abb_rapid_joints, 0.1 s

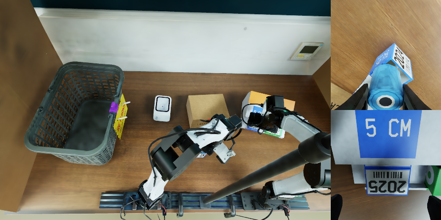R joints -4 89 53 -32 5 13, 344 -285 97, 39 -11 -92, -27 -96 0, 89. L joints -54 104 77 -60 -6 80, 218 -10 97, 10 4 -99, -74 68 -5, 35. Camera -119 211 940, 54 -3 -84, 0 -100 4
T_ROB_R: MoveAbsJ [-3.8,88.8,53.0,-31.6,5.0,13.3], vmax, fine, tool0;
T_ROB_R: g_MoveTo 88.6;
T_ROB_L: MoveAbsJ [-54.3,104.5,76.6,-60.2,-6.2,80.0], vmax, fine, tool0;
T_ROB_L: g_MoveTo 35.2;

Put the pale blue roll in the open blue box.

T_ROB_R: g_MoveTo 88.9;
T_ROB_L: MoveAbsJ [-52.7,105.9,74.6,-58.7,-1.5,82.5], vmax, fine, tool0;
T_ROB_L: g_MoveTo 28.3;
